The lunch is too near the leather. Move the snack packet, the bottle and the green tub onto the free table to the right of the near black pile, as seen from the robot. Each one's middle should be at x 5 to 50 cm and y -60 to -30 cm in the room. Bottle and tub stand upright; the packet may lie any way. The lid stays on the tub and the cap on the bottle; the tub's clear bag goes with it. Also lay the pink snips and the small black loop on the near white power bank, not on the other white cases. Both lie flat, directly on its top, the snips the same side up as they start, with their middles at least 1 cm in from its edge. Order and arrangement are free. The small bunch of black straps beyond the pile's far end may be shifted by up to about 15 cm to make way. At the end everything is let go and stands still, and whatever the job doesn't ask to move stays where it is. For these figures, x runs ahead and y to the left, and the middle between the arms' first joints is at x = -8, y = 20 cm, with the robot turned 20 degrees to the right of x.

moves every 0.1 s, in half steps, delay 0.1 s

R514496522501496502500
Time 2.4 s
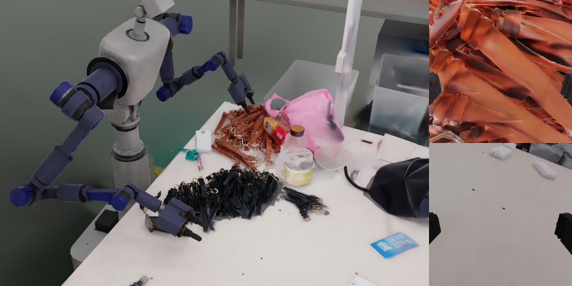C534 R494794548587536467476473407082e344780584 L545795761550585484470500405082e449788804

R526494544501492504500
R548486574503486503500 L499504503
R565480598506482504500
R573476608506480504500
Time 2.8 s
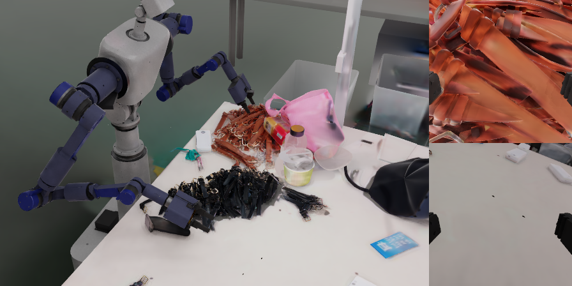C534 R501793561588539474484474405082e352783585 L545795761550585484470500405082e449788804

R573478610506480504500
R573478610506480504500
R573478610506480506500
R573478610506480506500
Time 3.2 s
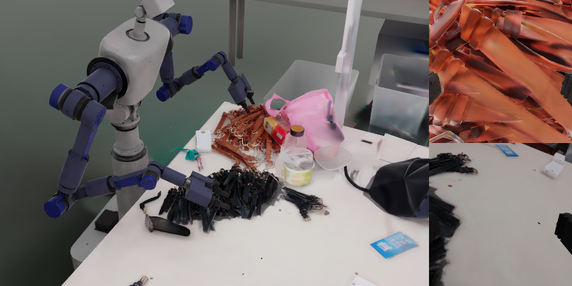C534 R517788585590543490500478402082e370789590 L545795761550585484470500405082e449788804

R573478610506480504500
R571478608506480504500
R574478612506480506500
R573480610506480506500
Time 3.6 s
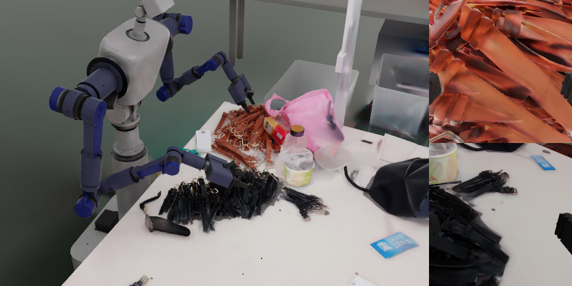C534 R533783609588547506516483403082e392790597 L545795762550585484470500405082e449788804

R573480610506480504500
R573480610506480504500
R573478610506480506500
R573480608506480506500
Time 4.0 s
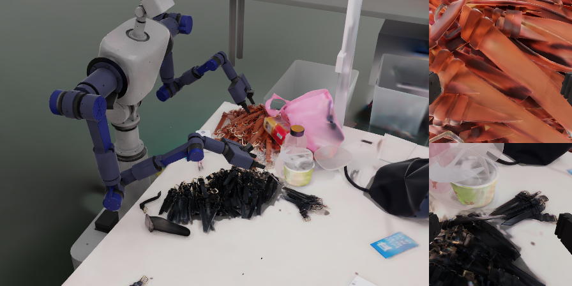C534 R548779633584550521531488406082e413786605 L545795762550585484470500405082e449788804

R571480608506480506500
R573480610506480506500
R573478610508480505500
R570480607508482505500
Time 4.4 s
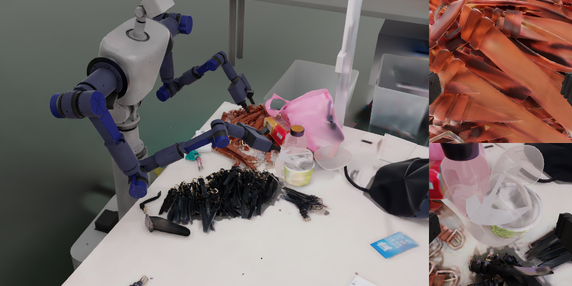C534 R564774658577553536546494411082e433777613 L545795762550585484470500405082e449788804

R570480605506482504500
R553486577504486505500
R537490548503490503500
R516496522
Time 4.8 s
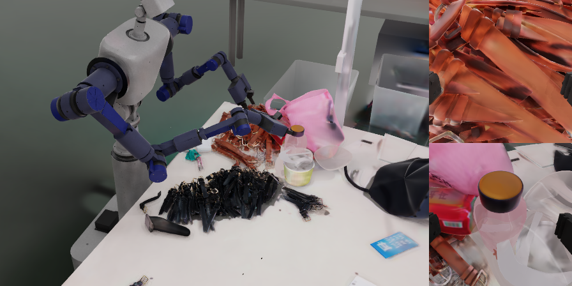C534 R576770678570553547557498418082e447766619 L545795762550585484470500405082e449788804

R504504501
R500506494
R501506496
R501508496
R500508494
R501504496
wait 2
R515512505
R532524512500502500500
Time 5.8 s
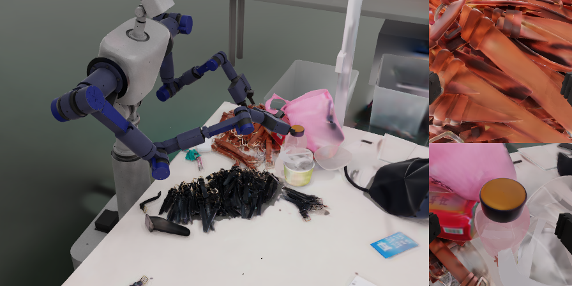C534 R578770680570553548558499418082e450763620 L545795762550585484470500405082e449788804

R539534520
R543530525
R540530524
R536524523e531466497
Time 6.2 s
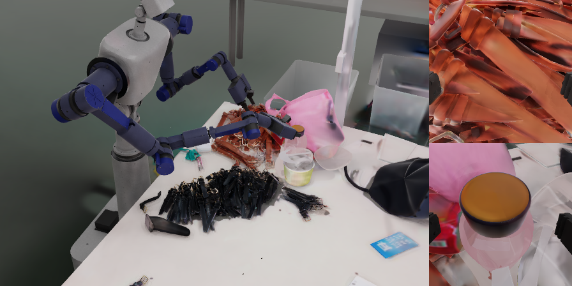C534 R586778683570554547557499418082e454758622 L545795762550585484470500405082e449788804

R532520523e530468494
R528518518
R516510509500500500463
R503500503502502499463
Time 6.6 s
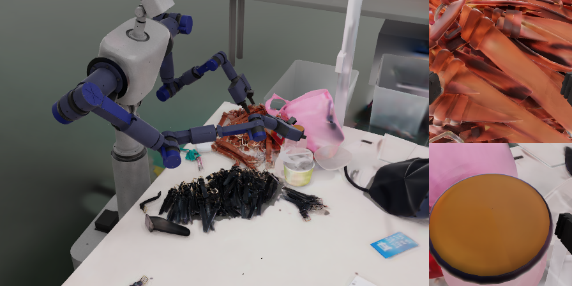C534 R592782687570554547557499418076e459752622 L545795762550585484470500405082e449788804

R500498500500502500476
R500500500500500500485
R500500500500500500485
R500500500500500500485
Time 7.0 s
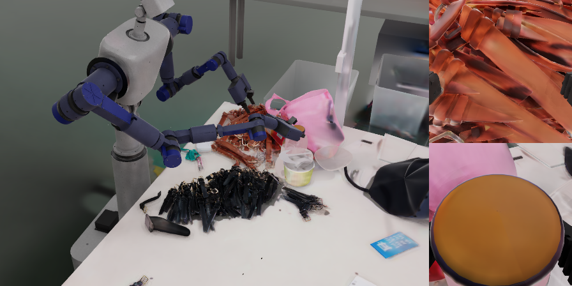C534 R593782687570554547556499417061e460751622 L545795762550585484470500405082e449788804

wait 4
R500472500
R500446500
R502408499
R502378499
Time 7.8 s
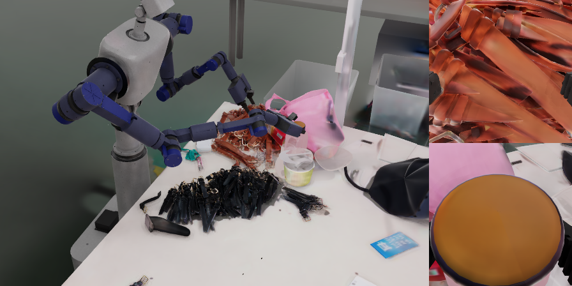C534 R592775687570554547556499417061e461750622 L545795762550585484470500405082e449788804

R500368494e529464487
R499372485e531462480
R493406451499506498490
R486442420500512500490
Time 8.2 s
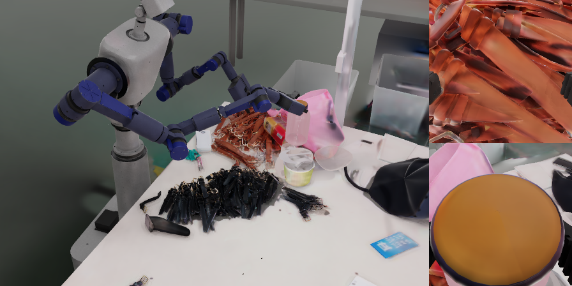C534 R592748685571553547556499417061e465745620 L545795762550585484470500405082e449788804

R482486390500516500490
R477508372500516500490
R475522365498518501490e472556434
R475518365500518500490
